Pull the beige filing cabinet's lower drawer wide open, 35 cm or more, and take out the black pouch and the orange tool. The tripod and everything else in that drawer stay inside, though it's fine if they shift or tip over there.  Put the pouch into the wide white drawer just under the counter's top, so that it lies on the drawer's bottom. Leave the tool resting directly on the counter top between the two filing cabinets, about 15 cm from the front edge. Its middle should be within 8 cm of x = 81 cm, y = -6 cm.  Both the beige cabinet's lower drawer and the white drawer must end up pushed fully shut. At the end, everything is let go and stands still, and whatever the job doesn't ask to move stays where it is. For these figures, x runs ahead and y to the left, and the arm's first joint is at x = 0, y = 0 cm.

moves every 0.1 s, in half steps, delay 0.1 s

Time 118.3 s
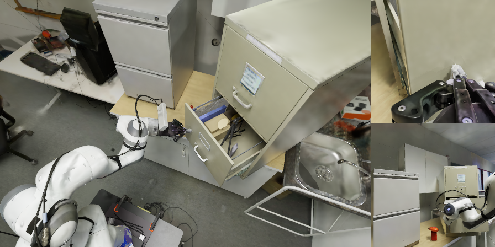C555 R506708383592538510511498401000e400639277

R603500561
R609500564
R612500566
R607500563
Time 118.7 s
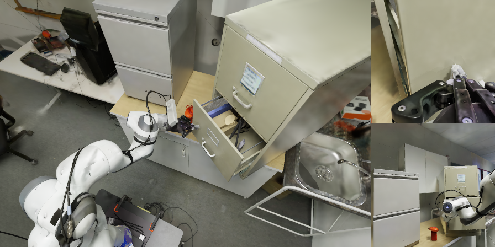C555 R516708389592539510511499401000e411640282

R610500565
R612500566
R605500562
R598500559
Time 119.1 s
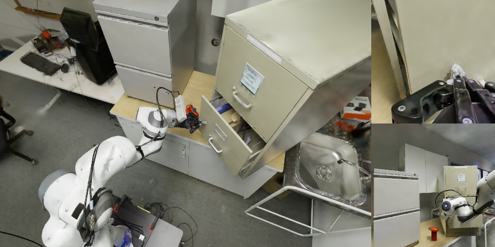C555 R526708395592539510511500401000e420643287

R586500550
R578500546
R571500542
R567500540
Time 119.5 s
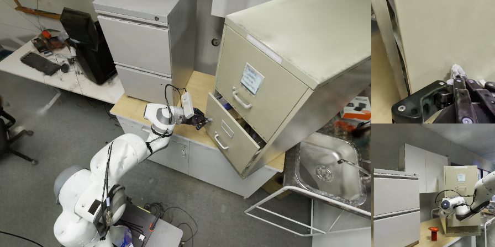C555 R533708399591540510511501401000e427645290

R566500537
R566502537
R557502533
R557502533
